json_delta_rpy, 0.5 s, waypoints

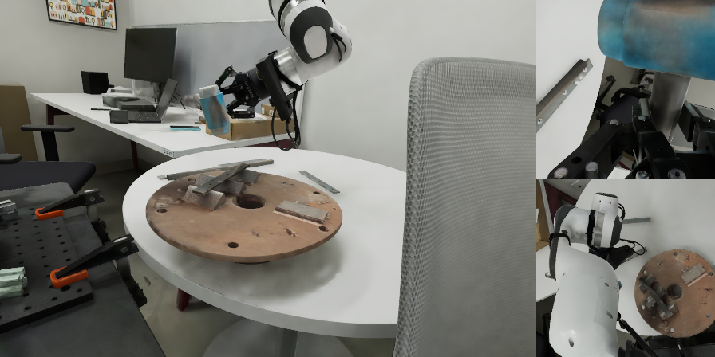R 470 172 204, -71 50 -50, -50 13 85, 27. Camera 150 -499 298, 57 75 -34, 81 -58 9

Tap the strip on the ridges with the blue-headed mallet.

{"arm": {"position": {"x": 17.1, "y": 205.3, "z": -12.3}, "rotation": {"roll": -12.6, "pitch": -31.3, "yaw": 15.6}, "grip": 0.00}}
